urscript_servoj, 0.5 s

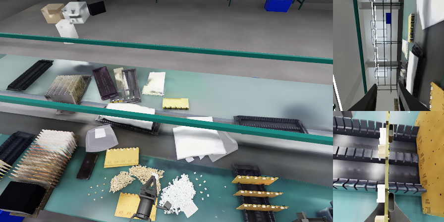R joints 22 -47 6 65 0 44 65, 251 -475 62, 7 75 -66, 100 -1 9, 2. L joints -19 30 -36 -94 -65 21 -31, 414 123 195, 97 -25 -1, 0 1 -100, 26. Torso joints -65. Base. Camera 158 60 965, 66 0 -76, 0 -100 0
servoj([0.3827, -0.8229, 0.0962, 1.1381, -0.0012, 0.7759, 1.1296]) # right
rq_move(248) # right
servoj([-0.3233, 0.5297, -0.6229, -1.6368, -1.1403, 0.3684, -0.5378]) # left
rq_move(182) # left
set_torso([-0.065])
set_base([0.000, 0.000, 0.0000])

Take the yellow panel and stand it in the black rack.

servoj([0.4310, -0.8246, 0.0640, 1.1923, 0.0266, 0.7054, 1.0728]) # right
rq_move(255) # right
rq_move(178) # left
